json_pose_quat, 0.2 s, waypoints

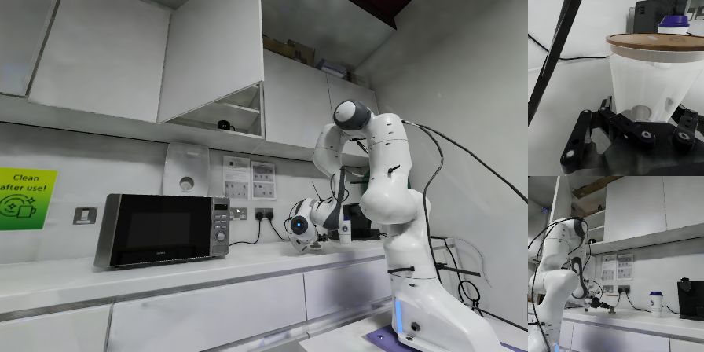R 475 -45 40, 66 -71 -26, -73 -68 0, 88. Camera -367 600 134, 89 -38 25, -39 -92 -3
{"arm": {"position": [0.475, -0.045, 0.040], "rotation": [0.242, 0.728, -0.316, 0.559], "gripper": 0.088}}

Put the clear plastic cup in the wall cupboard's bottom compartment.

{"arm": {"position": [0.473, -0.045, 0.042], "rotation": [0.242, 0.728, -0.314, 0.559]}}
